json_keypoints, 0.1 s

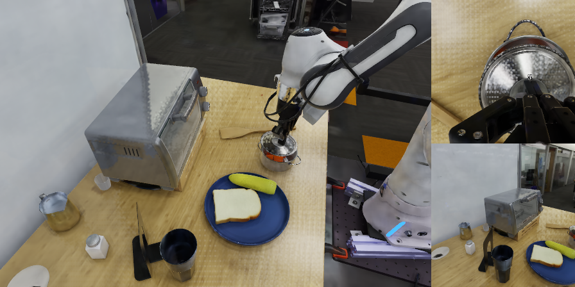R 344 -101 96, -1 0 -100, 39 92 0, 3. Camera 365 550 653, 22 -70 -68, -95 -30 0
{"arm": {"points": [345.2, -101.6, 216.4, 339.3, -111.8, 96.4, 348.5, -90.5, 96.4]}}

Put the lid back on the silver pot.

{"arm": {"points": [346.5, -101.1, 215.1, 340.4, -109.5, 95.1, 348.4, -91.0, 95.1]}}
